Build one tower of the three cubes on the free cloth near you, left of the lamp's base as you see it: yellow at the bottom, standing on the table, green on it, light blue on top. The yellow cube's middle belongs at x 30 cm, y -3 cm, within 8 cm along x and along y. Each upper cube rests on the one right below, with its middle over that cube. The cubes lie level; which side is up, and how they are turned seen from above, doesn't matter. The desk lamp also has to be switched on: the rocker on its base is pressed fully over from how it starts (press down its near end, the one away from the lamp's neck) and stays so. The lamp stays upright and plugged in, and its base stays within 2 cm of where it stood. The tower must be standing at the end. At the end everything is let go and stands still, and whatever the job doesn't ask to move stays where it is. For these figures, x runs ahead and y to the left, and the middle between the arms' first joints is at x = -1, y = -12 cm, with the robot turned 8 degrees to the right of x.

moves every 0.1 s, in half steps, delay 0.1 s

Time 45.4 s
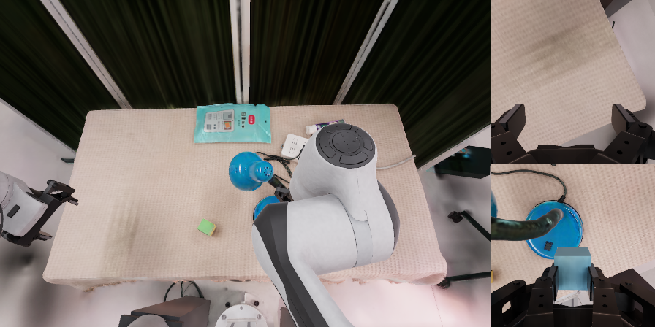C566 R522656287501600501590500457026e545544181 L381660284500600500453500412083e424546185

R433466457500558502490
R432474461500558500490
R432480463498558500490
R433486467498558500490
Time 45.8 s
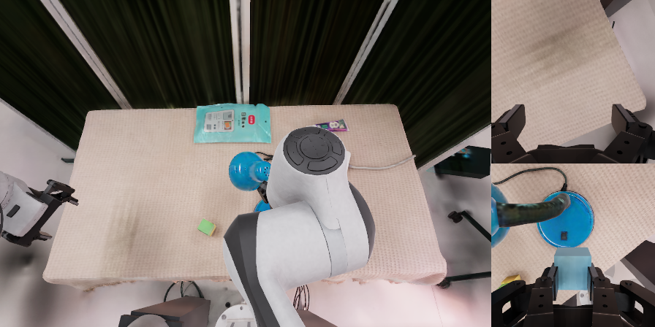C566 R510653285500600501575501433026e543545178 L381660284500600500453500412083e424546185

R434494471498558500490
R435502478498558500490
R434510484496558501490
R434518492496558501490
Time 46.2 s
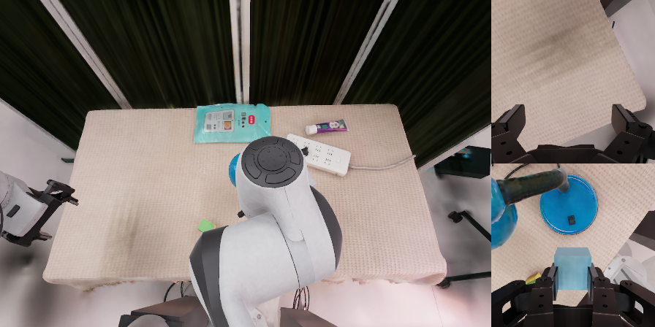C566 R499653282501600502553501415026e541545178 L381660284500600500453500412083e424546185

R435522498498558502490
R434528504498558502490
R434530504498558502490
R434534506498558502490
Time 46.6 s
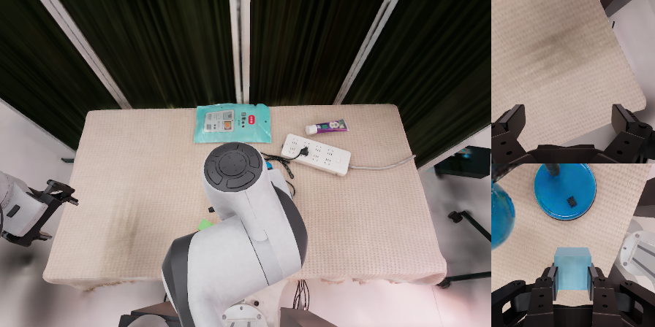C566 R488657282500600502528501404026e537544185 L381660284500600500453500412083e424546185

R436536506498558500490
R437538509498558500490
R439542511498558498490
R438546515499558496490
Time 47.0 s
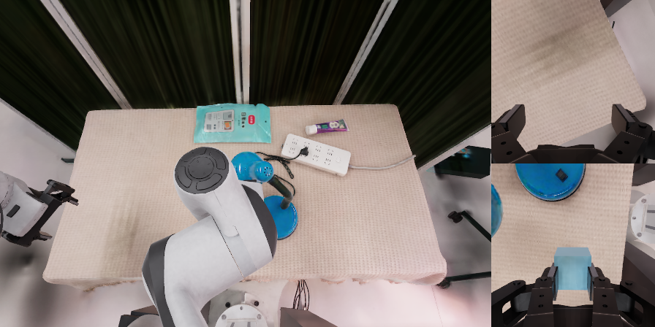C566 R476662283498600501499501400026e535544195 L381660284500600500453500412083e424546185

R442550516497554495490
R459538513496540497490
R467538512496534497490
R477534512499530496490
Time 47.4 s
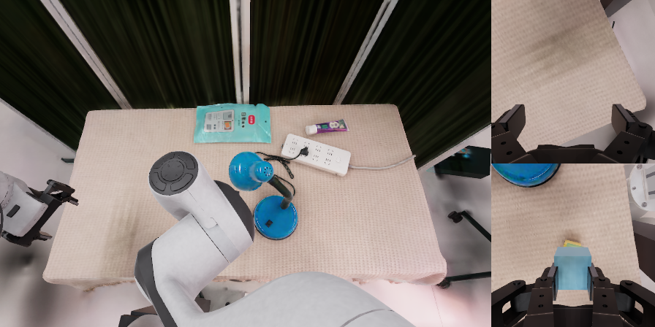C566 R466669285498600500475500403026e535544209 L381660284500600500453500412083e424546185

R482532509501528494490
R483528505501522494490
R489522502501518494490
R494520499501514494490
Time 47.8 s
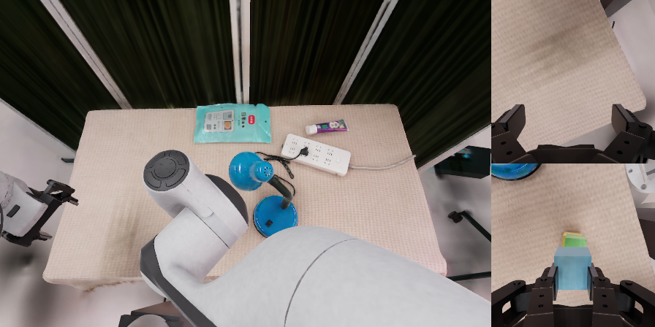C566 R461673287498600500463499407026e536547220 L381660284500600500453500412083e424546185

R498518498501512494490
R502518498501512492490
R504518499503512493490
R506518499504512491490
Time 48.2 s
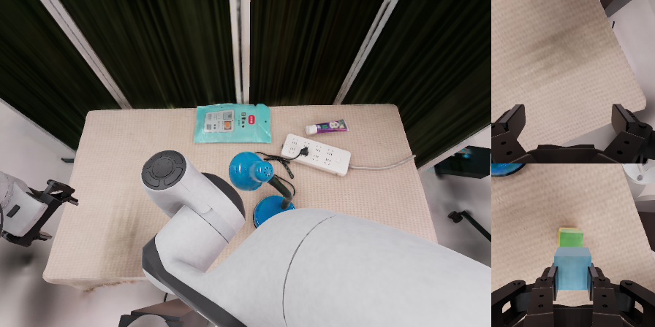C566 R458676287497600498458497409026e537548226 L381660284500600500453500412083e424546185

R508516499504510491490
R510510500503506493490
R512504500503504493490
R514502501505502493490
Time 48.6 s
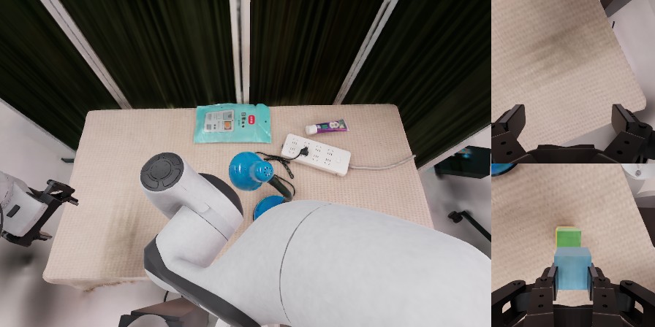C566 R457678287497600498454497411026e537549228 L381660284500600500453500412083e424546185

R516500501506502491490
R516500499506502491490
R515500497503502493490
R515498497503502494490
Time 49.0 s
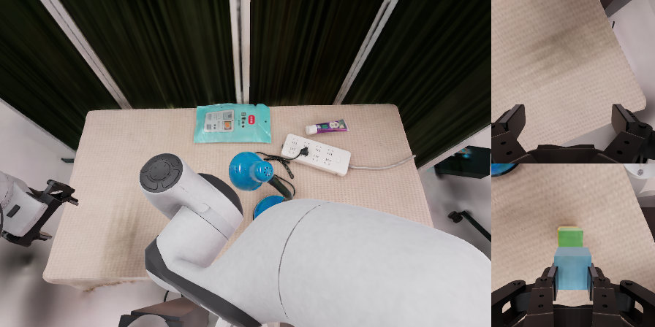C566 R457679287498600499454498411026e537549229 L381660284500600500453500412083e424546185

R515496497501500494490
R514496499
R513494498
R508494499
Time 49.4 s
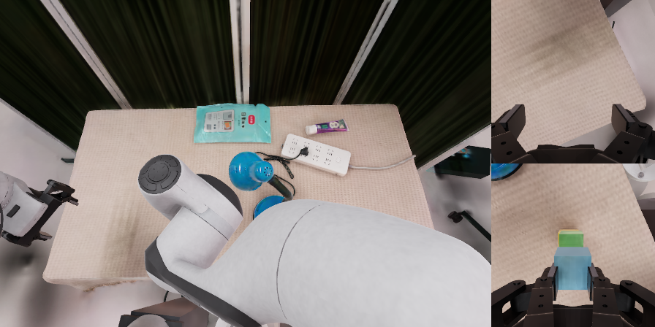C566 R458679287499600499453499412026e536549229 L381660284500600500453500412083e424546185

R504494499
R502496498
hold
R503502496
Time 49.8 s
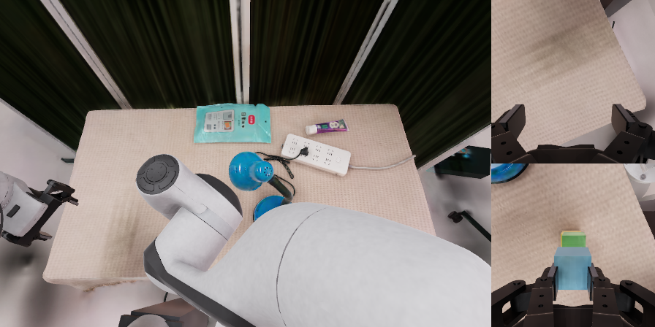C566 R459678287500600500454500411026e536549227 L381660284500600500453500412083e424546185

R503504496
R501504496
hold
hold
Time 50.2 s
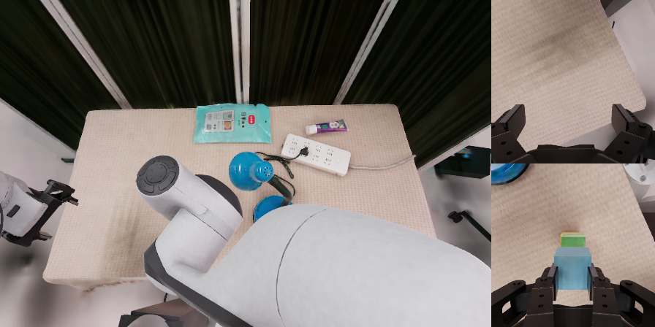C566 R459678287501600500454500411026e536549227 L381660284500600500453500412083e424546185

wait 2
R498508502500502502490
R500516502500504502490
R500524500500508502490
R500532500502508502490
R496536499502508502490
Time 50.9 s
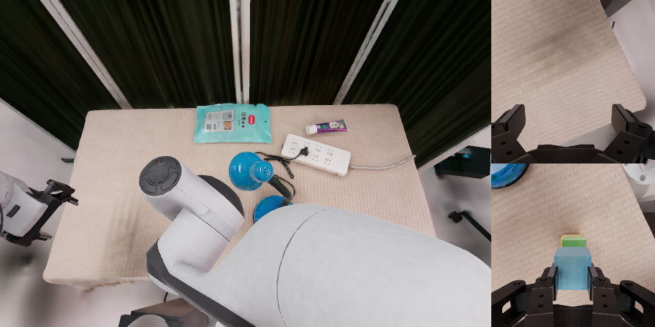C566 R461679287501600500451501413026e536549227 L381660284500600500453500412083e424546185

R492540499500506502490
R490538500
R486536501
R485532503
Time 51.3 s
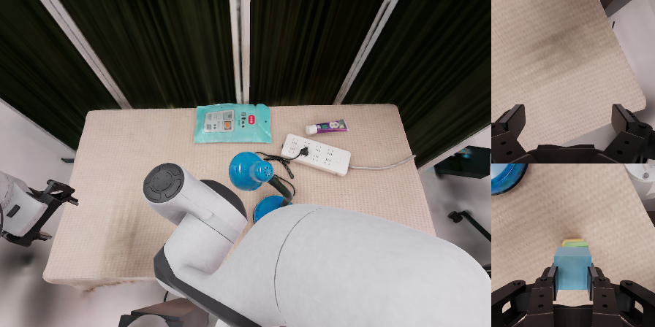C566 R462683286502600501448502415026e536550229 L381660284500600500453500412083e424546185

R485528503
R485524503
R485522503
R483520503
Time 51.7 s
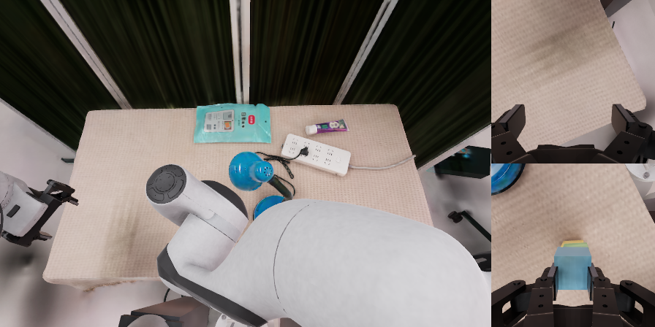C566 R462685286502600501448502415026e536550230 L381660284500600500453500412083e424546185

R483518503
R483518503
R485516503
R485516503
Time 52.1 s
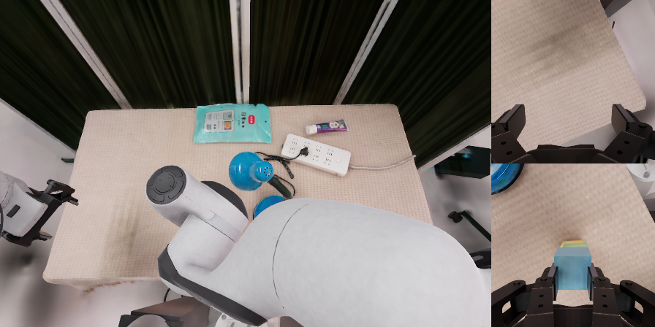C566 R462685286502600501448502415026e536551231 L381660284500600500453500412083e424546185

R487514504
R489510504497500504534
R491504506498500502534
R493498507500500500534
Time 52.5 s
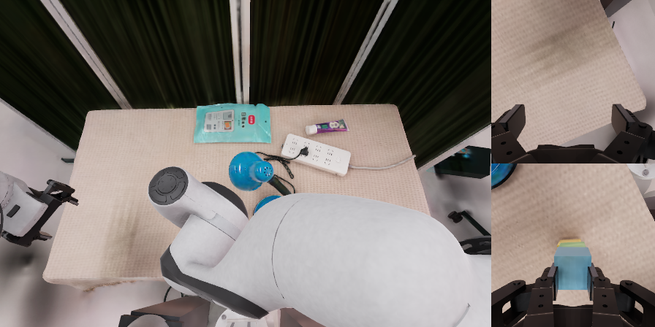C566 R461687286501600500448500414031e536552233 L381660284500600500453500412083e424546185

R497496506500500500523
R500496500500500500510
R502496498
R505498497
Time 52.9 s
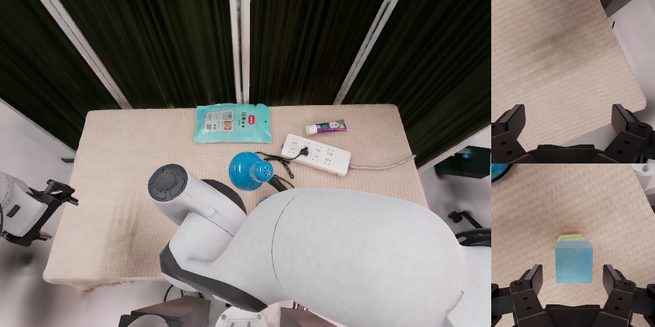C566 R459687287500600500448500415060e536552234 L381660284500600500453500412083e424546185

R505498497
R505498497
R505498497
R505498497
R505498497
R505478497
R505460497
R523430496501498496500
R543404498503494494500
R574414497504490489483
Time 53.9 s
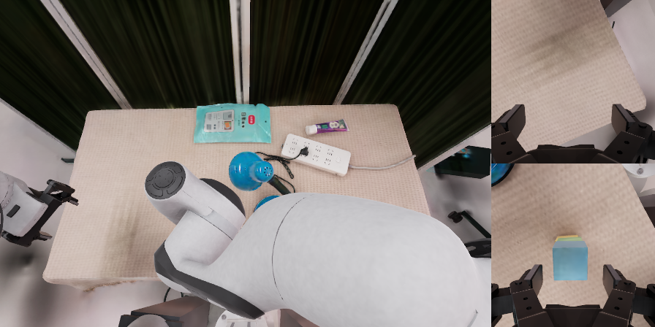C566 R460683286500600498447498415060e536551231 L381660284500600500453500412083e424546185

R598434496507488485483
R608462490507490483485
R613488484505488483476
R613504482505488483476
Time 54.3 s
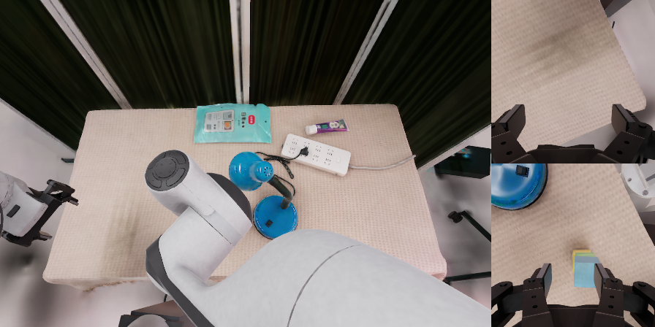C566 R470674287507600500451503413042e536546217 L381660284500600500453500412083e424546185

R607510483505488483479
R598516486503490484475
R585518491505490487481
R572518495504490489482
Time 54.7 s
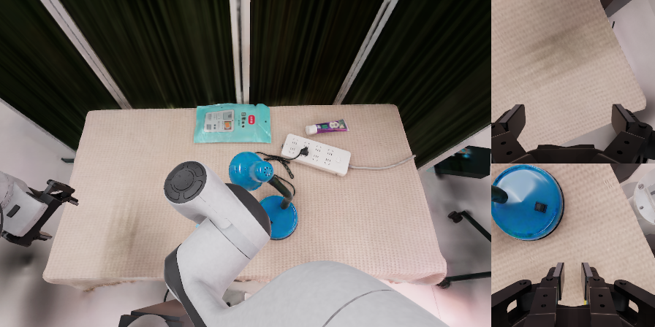C566 R484676284515599501455508411011e536544209 L381660284500600500453500412083e424546185

R561516501506490491500
R552514504505490493500
R539508507507490495500
R535508509507492497500
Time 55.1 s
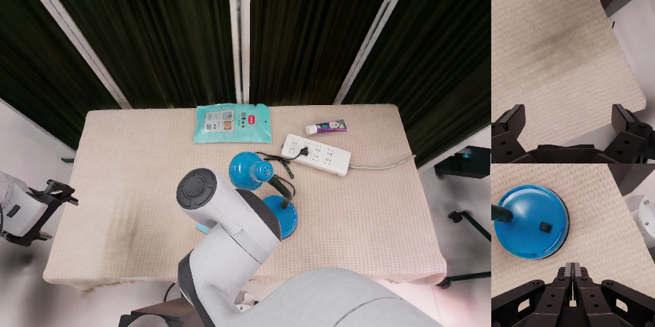C566 R491678282520598501457509410001e536544208 L381660284500600500453500412083e424546185

R531506508507492497499
R533508508507492497499
R533508508507492497499
R533510508507492497499
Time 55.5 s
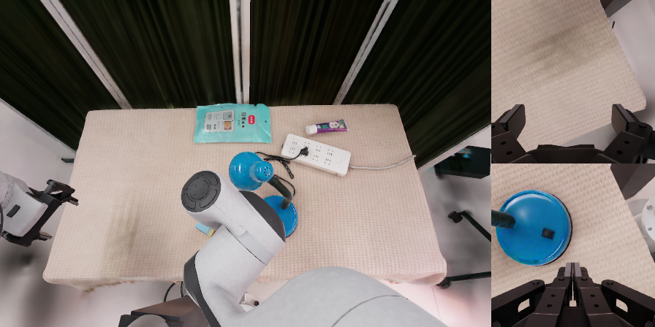C566 R493680282521598501458510410001e536544208 L381660284500600500453500412083e424546185

R531508508507492497499
R525506507506492499499
R519502508506494499499
R517500507506494499499
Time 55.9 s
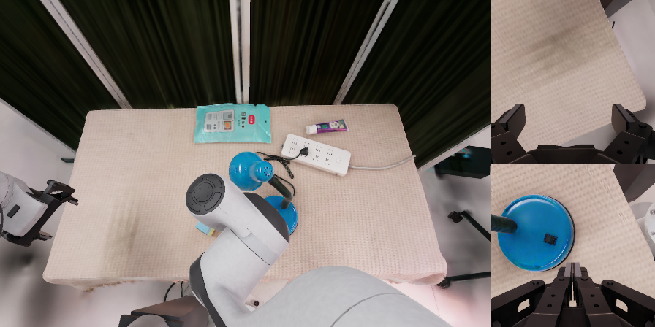C566 R495681282523597502459511409001e536544208 L381660284500600500453500412083e424546185

R515498509506494499499
R515498509506494501499
R515498507504496501499
R511498504
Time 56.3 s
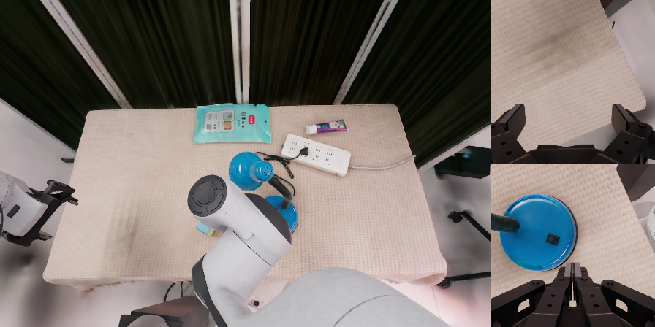C566 R496681283522597504461512409001e536544207 L381660284500600500453500412083e424546185

R508498501
hold
hold
R496502499
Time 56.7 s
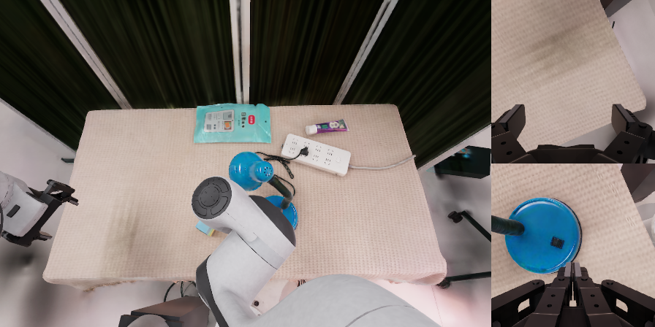C566 R498681283523597505462514409001e536544206 L381660284500600500453500412083e424546185

R496502499
R496502499
R496502499
R496502499
R496502499
R496502499
R496502499
R502506502
R507510507
R515512517
R524514525
R530532526
R530548524
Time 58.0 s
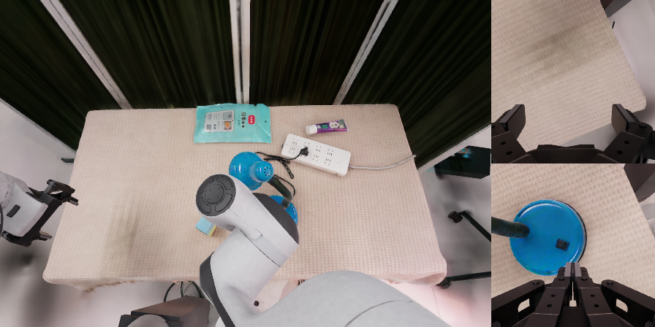C566 R500681285523597506461514409001e536544207 L381660284500600500453500412083e424546185

R523570517
R517584507
R504570501497504504499
R500566498495504503499
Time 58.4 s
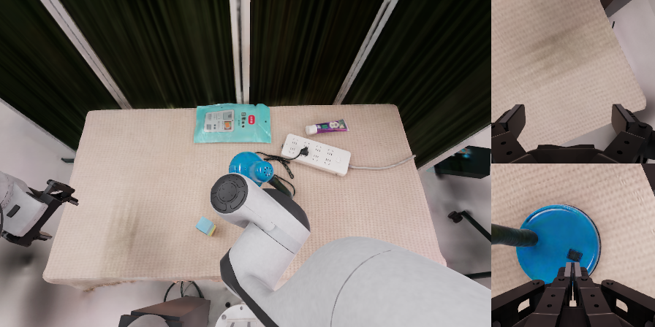C566 R505688288524597506464515408001e539545216 L381660284500600500453500412083e424546185

R500558500
R499542506
R497538507500506502499
R496534509502506502499
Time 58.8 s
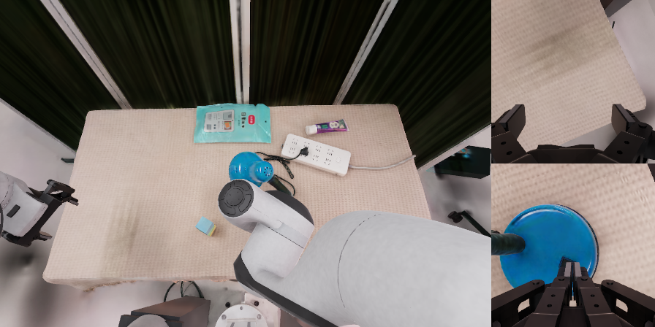C566 R507696287523597505464513408001e542547225 L381660284500600500453500412083e424546185

R494526511502506500499
R492524511
R490522510
R488520510
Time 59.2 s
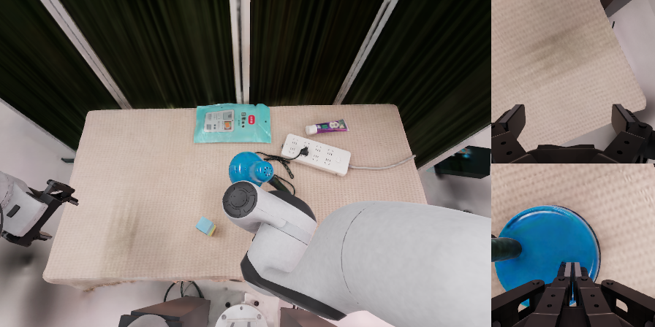C566 R508699287523597504464513408001e544549229 L381660284500600500453500412083e424546185

R488518510
R490518508
R490518510
R490518510
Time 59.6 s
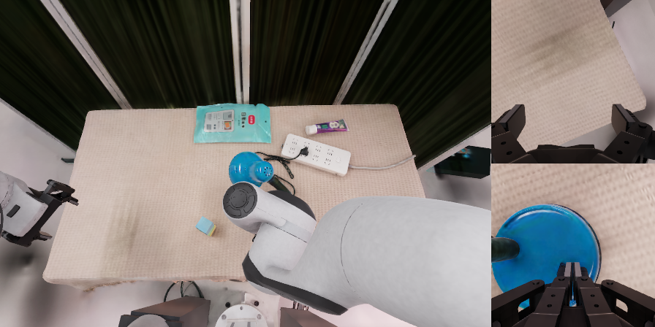C566 R508700287523597504464513408001e544549231 L381660284500600500453500412083e424546185

R490518510
R490518510
R490518510
R490518510
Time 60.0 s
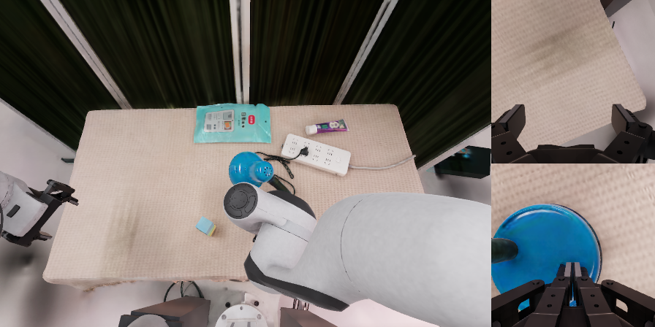C566 R508701287523597504464513408001e544550232 L381660284500600500453500412083e424546185

R492518511
R490514510
R490514508
R490514508
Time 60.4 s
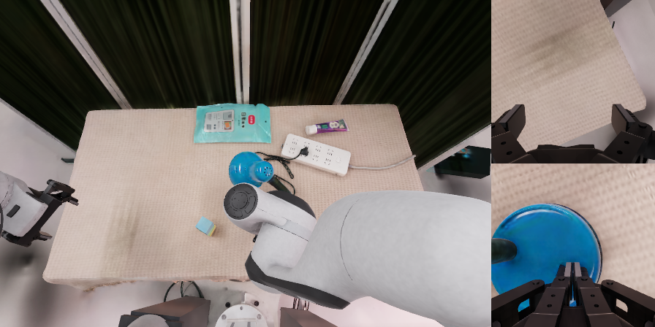C566 R508702288523597505464513408001e544550233 L381660284500600500453500412083e424546185

R490514508
R490514508
R490514508
R490512508
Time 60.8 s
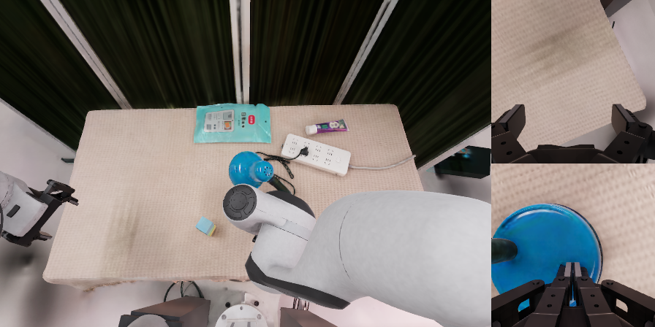C566 R508702288523597505463514408001e544550233 L381660284500600500453500412083e424546185

R490512508
R490512508
R490512508
R490512508
R490512508
R490512508
R487496506
R481480503
R468448496500504502514
R457418488500502500509
R459394482500500498540
R468380478503498493540
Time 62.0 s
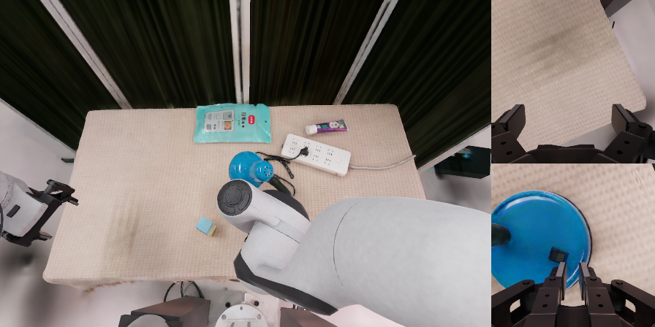C566 R502698287519598502461510409013e542549229 L381660284500600500453500412083e424546185

R484394479506498491540
R493412480506498491540
R504444480503500493540
R512470482501500494533
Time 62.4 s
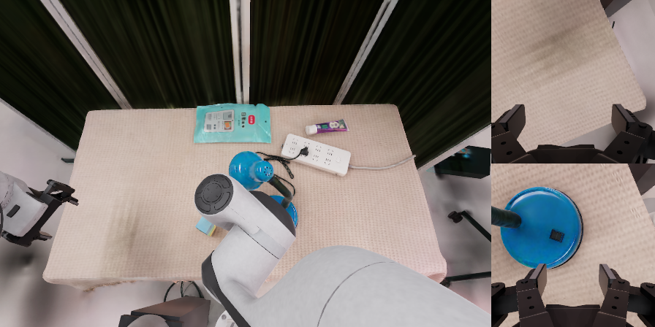C566 R496683286520598505461513409059e537545213 L381660284500600500453500412083e424546185

R513488482499500496519
R513498482496500497507
R512498482
R511496484
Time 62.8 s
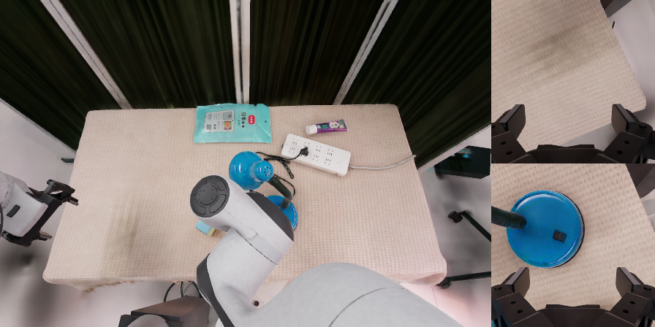C566 R496681285521598506462514409085e536544209 L381660284500600500453500412083e424546185

R510494488
R507492493
R505492497
R501496496
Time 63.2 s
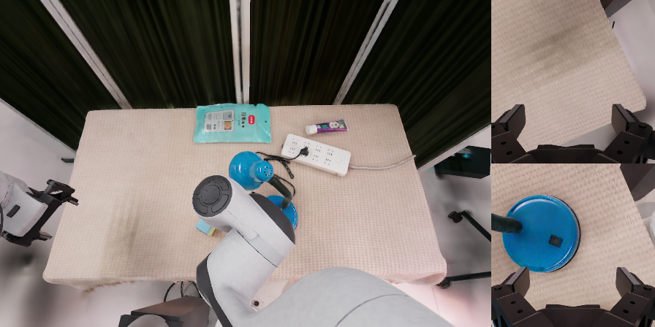C566 R497681284522597504462512409085e536544208 L381660284500600500453500412083e424546185

R498498498
hold
hold
hold
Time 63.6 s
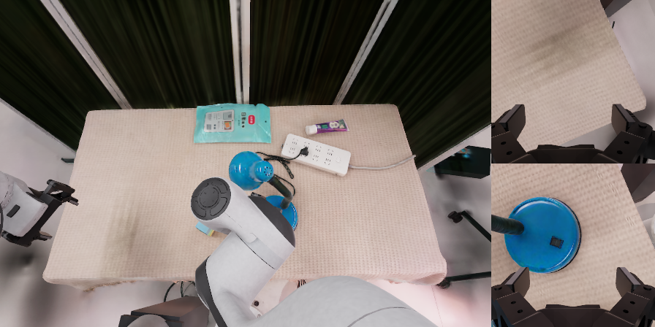C566 R498681283523597505462514408085e536544206 L381660284500600500453500412083e424546185

hold
hold
hold
hold
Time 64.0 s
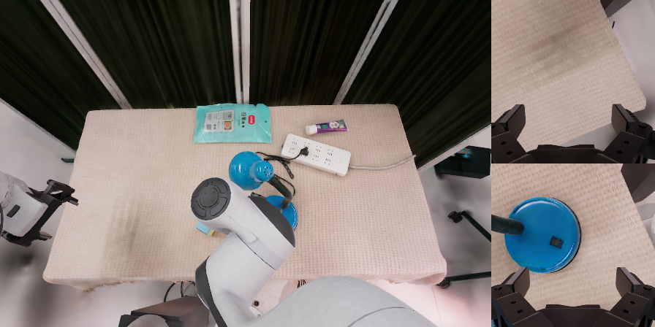C566 R498681283523597505462514408085e536544206 L381660284500600500453500412083e424546185

hold
hold
hold
hold
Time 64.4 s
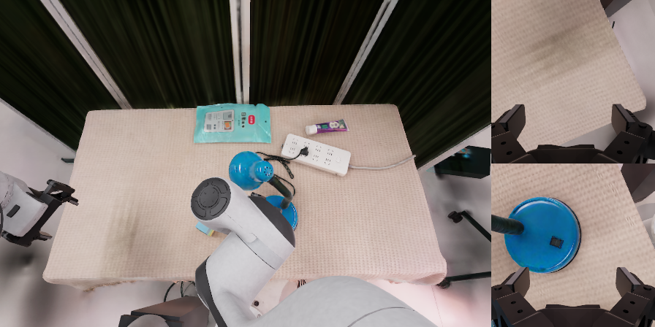C566 R498681283523597505462514408085e536544206 L381660284500600500453500412083e424546185

hold
hold
hold
